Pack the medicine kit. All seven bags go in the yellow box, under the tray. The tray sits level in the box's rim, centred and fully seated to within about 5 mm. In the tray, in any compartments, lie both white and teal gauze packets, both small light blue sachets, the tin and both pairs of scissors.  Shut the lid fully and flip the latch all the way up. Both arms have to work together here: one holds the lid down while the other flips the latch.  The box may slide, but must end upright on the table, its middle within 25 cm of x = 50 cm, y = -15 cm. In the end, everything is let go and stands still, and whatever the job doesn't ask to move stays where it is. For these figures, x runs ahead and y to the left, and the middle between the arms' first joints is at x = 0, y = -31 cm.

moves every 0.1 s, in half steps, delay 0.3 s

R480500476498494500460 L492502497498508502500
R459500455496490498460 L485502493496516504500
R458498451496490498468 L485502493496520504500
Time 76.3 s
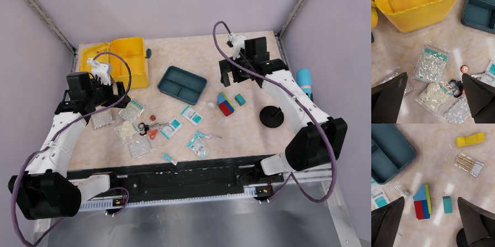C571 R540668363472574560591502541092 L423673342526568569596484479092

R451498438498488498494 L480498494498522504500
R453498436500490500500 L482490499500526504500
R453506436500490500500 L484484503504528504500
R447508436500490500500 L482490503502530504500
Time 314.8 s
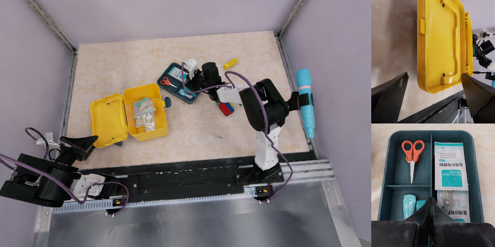C571 R491702374426545550556501583002 L397686299534530589544411512090

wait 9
R500460502498506500499
R500422502496512500499
R502388502496516502499
R500358502496520504499
R492346499498520506499
R490356493494520504499
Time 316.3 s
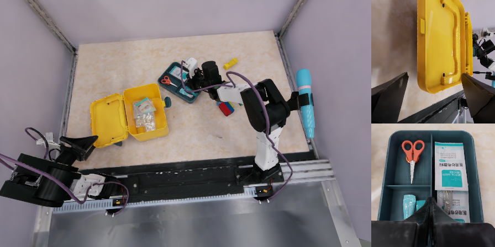C571 R492700375429547552559501581002 L397686299534530589544411512090

R489376481488520503499
R492390473484522501499
R481402454482526501499
R470406442482530501499
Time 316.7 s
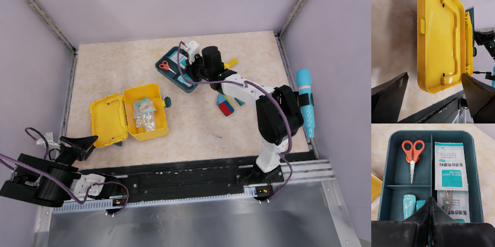C571 R491676377433543560567500575002 L397686299534530589544411512090

R458424426484528503499
R454440422486528503499
R467462435490526503499
R469474439490528501499
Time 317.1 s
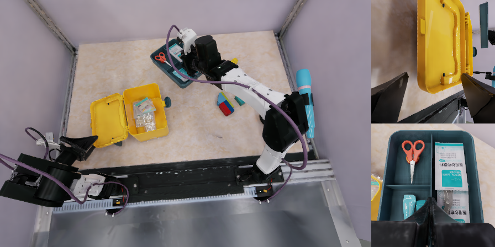C571 R487661373439547564574504567002 L397686299534530589544411512090

R466476441492528503499
R468470447496526506499
R460466443497526508499
R458468441497528508499
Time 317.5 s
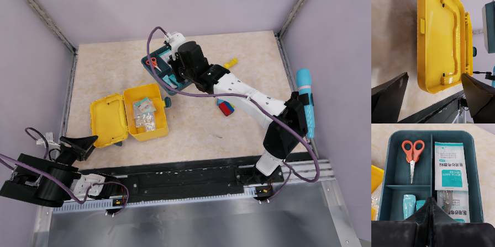C571 R479657361445551566579507560002 L397686299534530589544411512090

R464468449498526506499
R460472445498526506499
R458484445496528504499
R466500451494528502499
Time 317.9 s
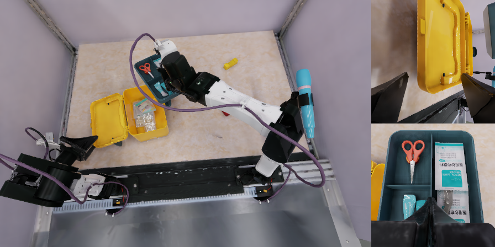C571 R471654351450552570584508554002 L397686299534530589544411512090

R460512447492528499499
R460520443492528497499
R466518451492528495499
R462522447494528498499
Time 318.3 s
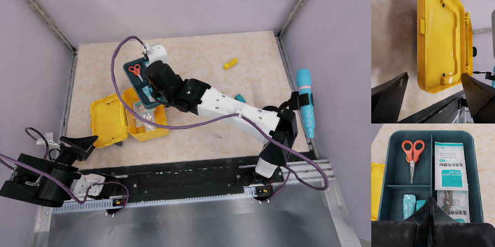C571 R463648342453550573587513547002 L397686299534530589544411512090

R468528449494530498499
R474534454494530496499
R488534469496524494499
R501544482496522494499
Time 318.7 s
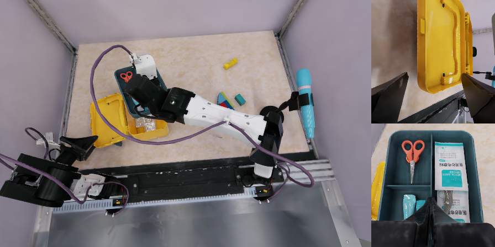C571 R455647333458551575591516540002 L397686299534530589544411512090

R512548495498522494499
R512550499500520494499
R506556496501516492499
R505562492499514490499
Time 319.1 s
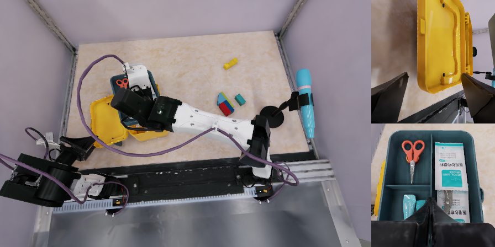C571 R450650327463553576593518532002 L397686299534530589544411512090

R502562494499512490499
R502558494501512490499
R506556494501512490499
R504554494501512490499
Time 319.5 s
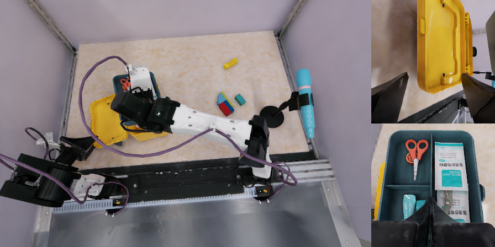C571 R450652327466553578594519527002 L397686299534530589544411512090

R504548494503510490499
R506544496503508490499
R508538499503508490499
R508534501503508492499
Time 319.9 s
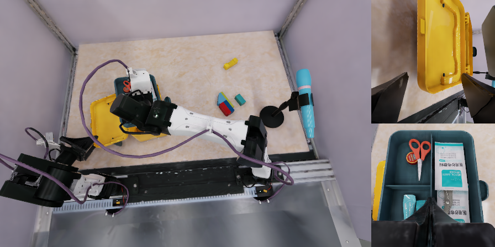C571 R450655326468554578595520525002 L397686299534530589544411512090

R508530501503506492499
R508530501503506492499
R506528498503506492499
R504522498502504494499
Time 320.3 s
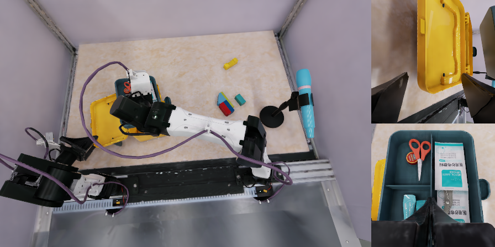C571 R450657326469554578595519524002 L397686299534530589544411512090

R502512498
R502504500
R502494502
R500494502
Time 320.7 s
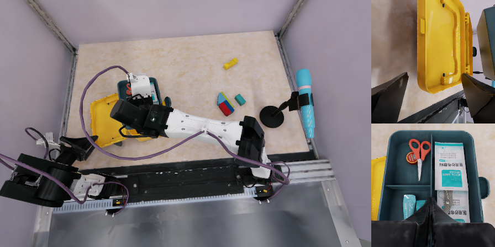C571 R450660326473555579596516522002 L397686299534530589544411512090

R500494502
R500496502
R500496502
R500496502
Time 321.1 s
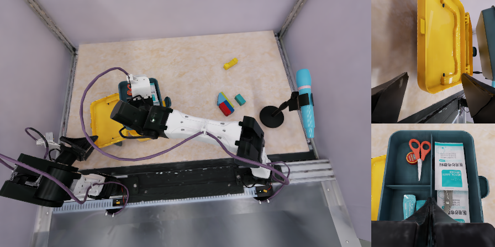C571 R451661326473554580596515522002 L397686299534530589544411512090

R500496500
R500496500
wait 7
R498498506498496500499
R497500510498494502499
R497506510498494502499
R496512504498492502499
R500520502498494500499
R502522502
R502518502
R502514504
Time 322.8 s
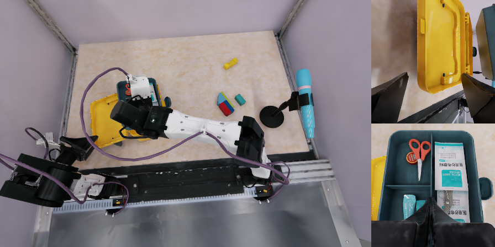C571 R449662326471554579596516524002 L397686299534530589544411512090

R502512502
R504510502
R504510502
R504516502
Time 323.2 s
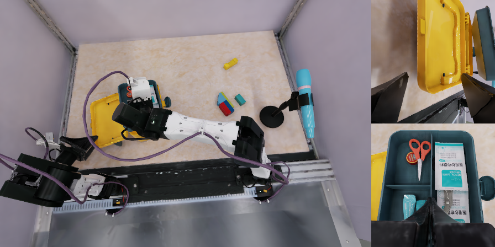C571 R449665326471554579596516524002 L397686299534530589544411512090

R510512505
R515506507
R517500507
R519494508
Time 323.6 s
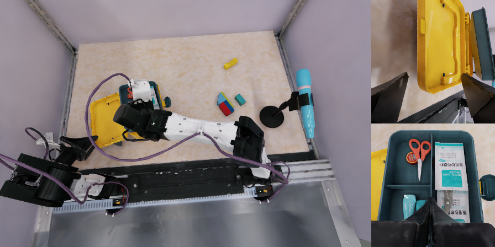C571 R449668326471554579596515524002 L397686299534530589544411512090

R521488508
R519484508
R515482509
R513484513
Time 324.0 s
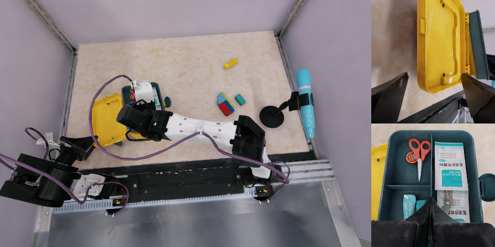C571 R451671326472555579596514524002 L397686299534530589544411512090

R513486515
R513488517
R513488519
R512488521
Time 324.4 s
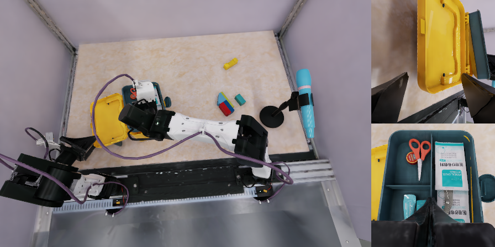C571 R452670327471555578596516525002 L397686299534530589544411512090

R511494517502500498499
R509500515504500496499
R509502513504502494499
R507506511509502493499
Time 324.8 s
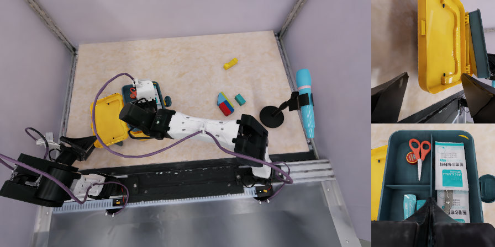C571 R451670327470555578595516525002 L397686299534530589544411512090

R505512510511502493499
R503512510511502491499
R503520510511504489499
R503524508513504487499
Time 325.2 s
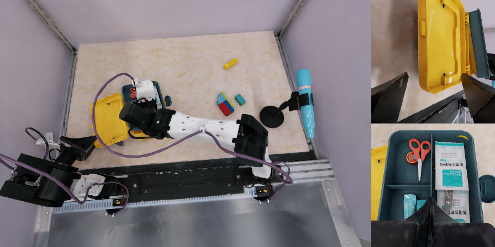C571 R451670328470554578595515526002 L397686299534530589544411512090

R503526508511504487499
R504528506511504487499
R502530504511504487499
R502534502511504487499
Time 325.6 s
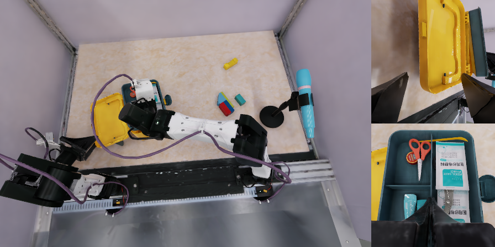C571 R451671329471552580596513526002 L397686299534530589544411512090

R502534502511504487499
R502536500509502487499
R502536500511502487499
R500538498511502487499
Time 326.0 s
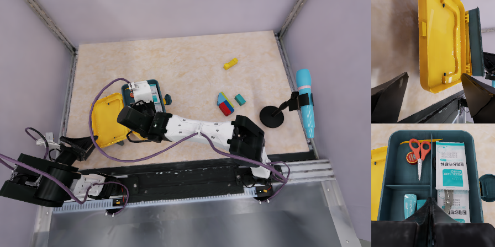C571 R451672328473550583596509526002 L397686299534530589544411512090

R500538498509502487499
R498540496507500487499
R498540494507500489499
R499536492507500489499
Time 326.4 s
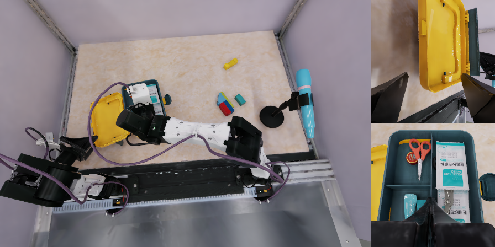C571 R450673328475547585597506525002 L397686299534530589544411512090

R499532492505500490499
R498530494503500492499
R500526494503500492499
R500522494500500494499
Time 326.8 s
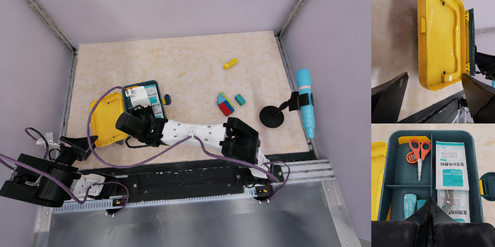C571 R450676328477545586597502525002 L397686299534530589544411512090

R500522494500500494499
R500522494500498494499
R500520494500498494499
R500516494
R500510496
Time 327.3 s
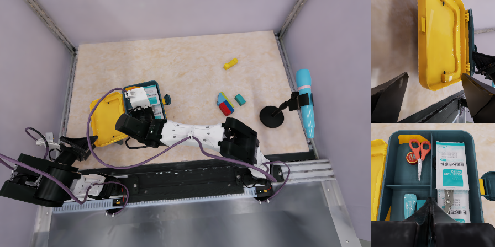C571 R450677328478545586597501525002 L397686299534530589544411512090

R500510496
R500510496
R500510496
R502510496
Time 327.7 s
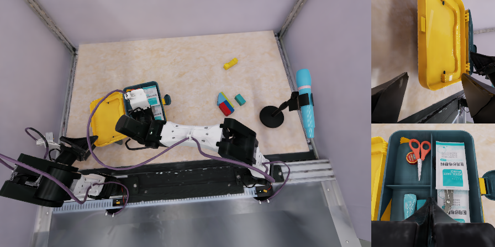C571 R450678328478544587597500525002 L397686299534530589544411512090

R502510496
R500510496
R500508496
R502508496
R500508496
R500508496
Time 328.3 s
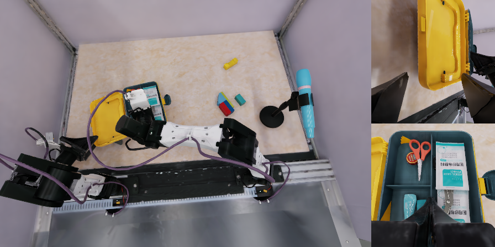C571 R450678328478544587597500525002 L397686299534530589544411512090

R500508496
R502508496
R502508498
R500508496
R500508498
R502508498
R502508498498500498517
R502508498498500498517
R502506498498500498515
R504494502
R504494502
R502494502
R502494502
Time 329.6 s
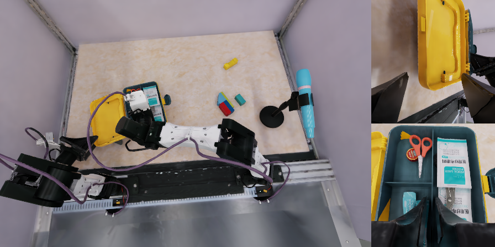C571 R449680327478545587597499525017 L397686299534530589544411512090

R502478502
R502462502
R502436502
R500412504
R521400510503502508500
R547400514505502510500
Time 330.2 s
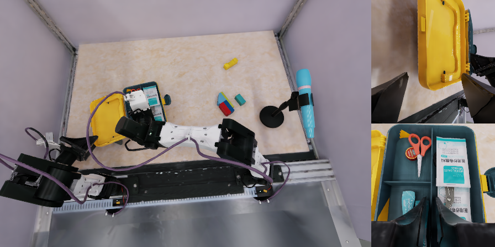C571 R450679327479546586597497525018 L397686299534530589544411512090

R559410515505502510500
R575416520507502513500 L510504505
R582426526509504515500 L519508508500498500500
R592444531509504513500 L527512512
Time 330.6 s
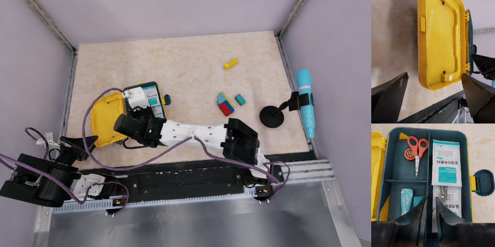C571 R453674326479549585596494527018 L397686299534530589544411512090

R587446543509498515483 L523512518
R577442548511490519483 L510510527
R568440551510486521490 L502508530
R553436564510472521500 L499508536502494498500
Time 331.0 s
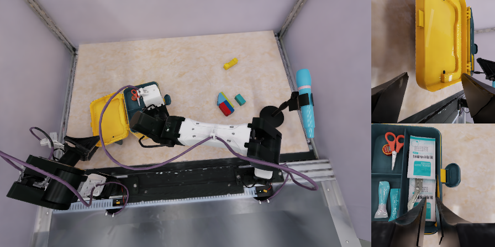C571 R468671326480551584596492527014 L401687299534531589544411513090

R536434573512458523500 L497508540504494498500
R520440578512446521500 L497510542504494500500
R504442577514440521500 L493510544504494502500
R487442569515434519500 L481490533502494506500
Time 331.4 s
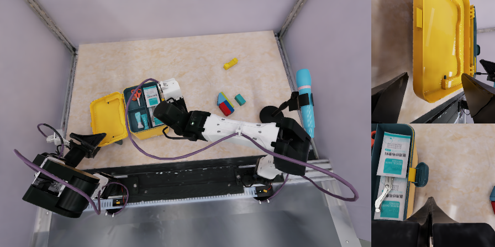C571 R482671332474552581594494534000 L404689303535531589544411514090

R479446561517430519500 L470470522501492510500
R480452553517430519500 L463442509499492518500
R478460544519430519500 L460420503496494526500
R477472534519436518500 L466408497494494530500
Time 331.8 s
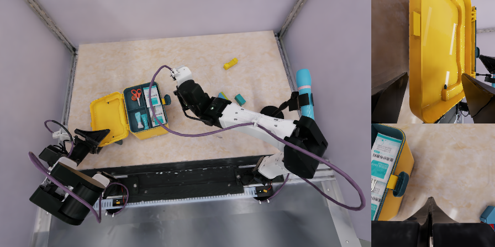C571 R488671342455555571584499554000 L406690307536530588542410513090

R474482528519440516500 L479408490490496531500
R476486522519446516500 L491414487488498529500
R478484522521448516500 L501416488486496529481
R480484523521452516500 L511418491484496531481
